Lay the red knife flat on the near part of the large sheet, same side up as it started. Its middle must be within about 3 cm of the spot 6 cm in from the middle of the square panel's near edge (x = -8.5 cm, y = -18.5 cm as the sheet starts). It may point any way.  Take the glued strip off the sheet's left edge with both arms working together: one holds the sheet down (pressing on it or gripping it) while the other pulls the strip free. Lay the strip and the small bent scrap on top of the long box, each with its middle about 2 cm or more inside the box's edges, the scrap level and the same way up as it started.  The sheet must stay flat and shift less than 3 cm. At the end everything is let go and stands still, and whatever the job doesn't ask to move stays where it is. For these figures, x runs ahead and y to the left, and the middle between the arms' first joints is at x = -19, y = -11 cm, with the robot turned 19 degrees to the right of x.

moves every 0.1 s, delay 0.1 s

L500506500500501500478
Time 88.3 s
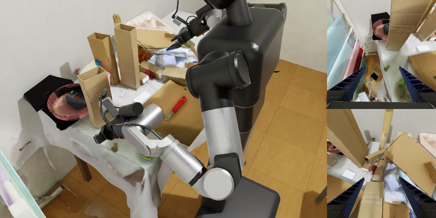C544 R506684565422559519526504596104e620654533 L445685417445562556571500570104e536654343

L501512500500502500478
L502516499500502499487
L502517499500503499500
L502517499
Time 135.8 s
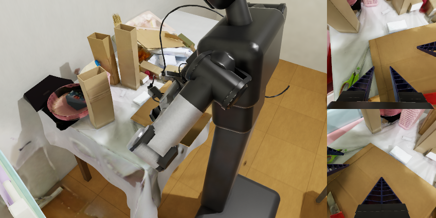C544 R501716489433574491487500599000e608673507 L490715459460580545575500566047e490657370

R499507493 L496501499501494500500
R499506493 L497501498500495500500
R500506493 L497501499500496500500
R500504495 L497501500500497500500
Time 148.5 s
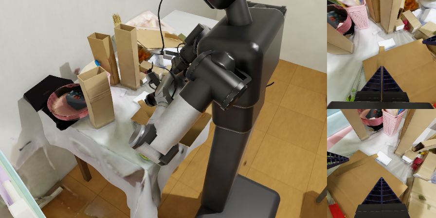C544 R500701510434575494492501600000e603668522 L485706477462572558584500555003e490660377

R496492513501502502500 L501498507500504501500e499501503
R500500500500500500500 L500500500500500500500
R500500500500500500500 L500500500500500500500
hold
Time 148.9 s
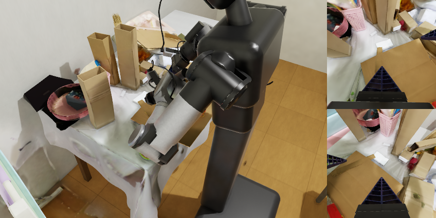C544 R500700513434575495494501600000e603668523 L486705479464572560586500551000e489660377

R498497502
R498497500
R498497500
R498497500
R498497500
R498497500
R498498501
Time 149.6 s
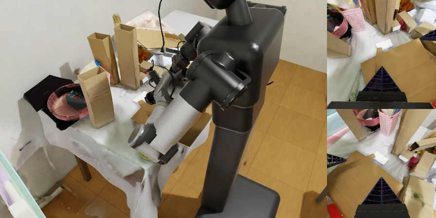C544 R501700513434575495494501600000e603668523 L486705479464572560586500551000e489660377

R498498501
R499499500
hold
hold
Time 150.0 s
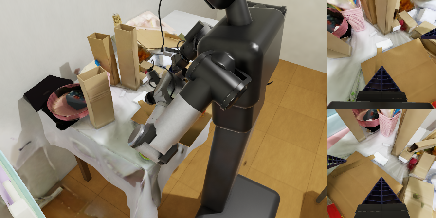C544 R500699514434575496494500600000e603667523 L486705479464572560586500551000e489660377

hold
R500498505500500500536 L499505499500500500540
R500496511500501500536 L499509498499500499540
R500494515500501500526 L499513496498500499536
R500494515500501500508 L499512496499501499516
R500494516 L498513496
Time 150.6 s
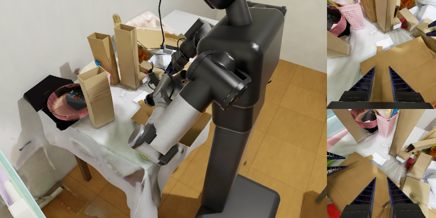C544 R500698517434575496495501600034e603666525 L485708479465572560587500550044e489660376

R500494515501501500500 L498513496498500499500
R500494514 L499512496
R500495514500501500500 L499512497
R501495515 L499513497
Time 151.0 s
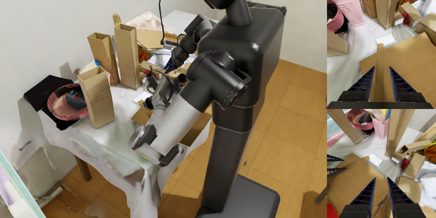C544 R500695523433575497496501600035e603665528 L485713477466573559587500550046e490660375

R500495515501501501500 L498513497
R500494515 L498513498
R501495514500501500500 L498513497499500499500
R501495515 L499513497
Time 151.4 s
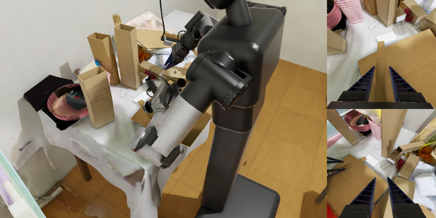C544 R500693528433574498497500600035e604663530 L484718477467574559587500550046e491660374

R500495515500502500500 L498512497
R500497510 L499509498
R501497510 L500505499
R502496512 L500503499
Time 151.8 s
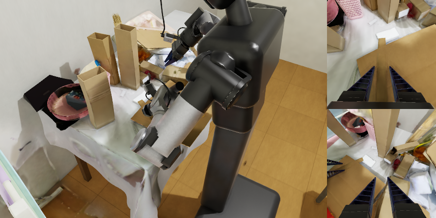C544 R501692533433574499499500600035e604662532 L483721476467574558587500549046e492660373

R501495516501501500500 L500504499
R501496515501502501500 L500505499e506504498
R501496515 L500505499e506504499
R502497515 L499504500
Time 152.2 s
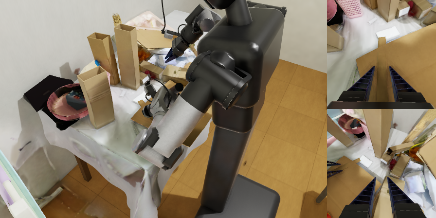C544 R501690538432574500500500600035e605660533 L483723476467574558587500549046e492661373

R501496516500501500500 L499503500
R501496516500502500500 L499502500
R502496515 L500502500
R502497515500502500500 L500502499
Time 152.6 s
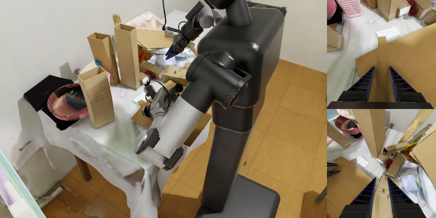C544 R502689544432574501502500600035e606658535 L483724476467574558587500549046e493661373

R502497516 L500503499
R502497515500502500500 L500503499
R502496515 L500504498
R502497512 L500504498
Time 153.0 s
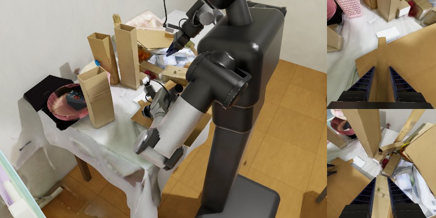C544 R503688550433574503504500600035e606657536 L483724476467574559587500549046e493661373

R502497513500501500500 L500504497
R503498514500502500500 L500504497
R503497515 L500504497
R503498515500502500500 L500504497
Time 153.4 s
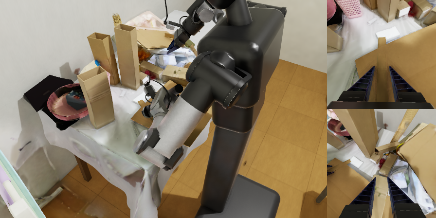C544 R504687555433574504506500600035e607655538 L483724477467574559587500549046e493661373

R503498515 L500504497
R502498514 L500504497
R502497514500501500500 L500504497
R501498509 L500504497
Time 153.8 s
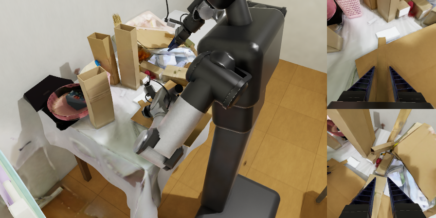C544 R505686561433574505508500600035e607654539 L483724477467574559587500549046e493661373

R501498508500501501500 L500504497
R502498509 L500504497
R503499510500502500500 L500504497
R502499509 L500504497
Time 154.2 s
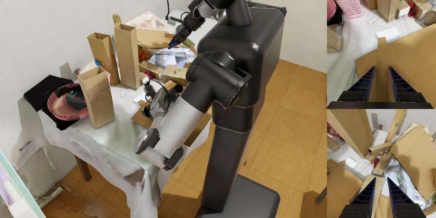C544 R506685564432573506509500600035e607653539 L483724477467574559587500549046e493661373

R501499508 L500504497
R501498507 L500504497
R501498506 L500504497
R501498506 L500504497
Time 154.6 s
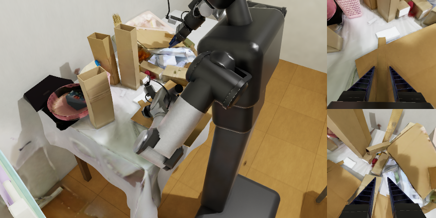C544 R506685567433574507510500600035e607653540 L483724477467574559587500549046e493661373

R501498506500501500500 L500504497
R501498506 L500504497
R500499505 L500504497
R501499505 L500504497
